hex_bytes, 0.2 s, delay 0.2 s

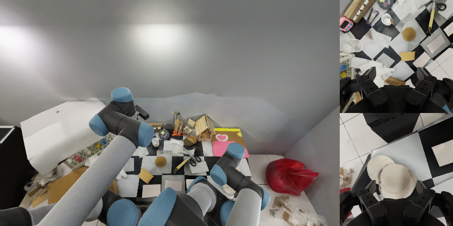R 305 902 311, 5 100 -8, -92 8 37, 85. L -190 661 433, 0 100 -3, 72 -3 -69, 85. Camera 962, -1 74 68, 100 1 0

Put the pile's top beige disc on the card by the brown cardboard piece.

8008008007F9803805000800800800800800800005
